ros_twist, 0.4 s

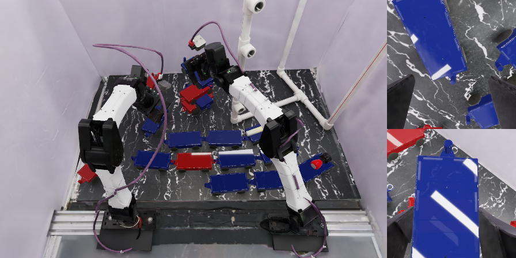R 551 65 241, 72 56 -41, 64 -76 10, 72. L 407 256 128, 34 -22 -92, -63 -78 -4, 92. Camera -175 15 939, 53 6 -84, 4 -100 -5

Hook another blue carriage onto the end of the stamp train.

right_twist: {linear: {x: -0.198, y: 0.020, z: -0.022}, angular: {x: -0.01, y: -0.02, z: 0.41}}
right_gripper: {position: 0.058}
left_twist: {linear: {x: 0.052, y: 0.005, z: -0.084}, angular: {x: -0.04, y: -0.02, z: 0.37}}
left_gripper: {position: 0.092}
